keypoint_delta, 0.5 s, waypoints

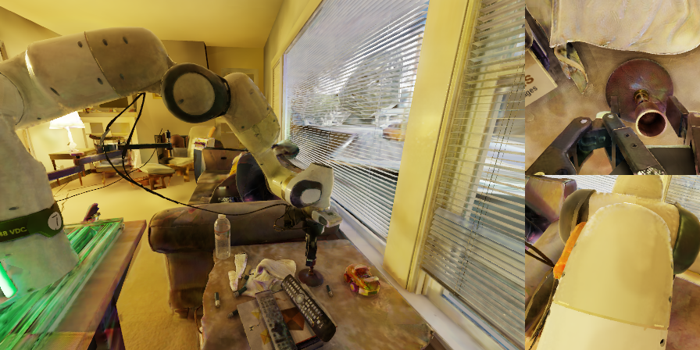R 173 491 654, -5 100 -1, 17 1 99, 49. Camera 579, 0 27 96, 100 -2 0

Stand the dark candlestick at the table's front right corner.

R508507503508500495510499504
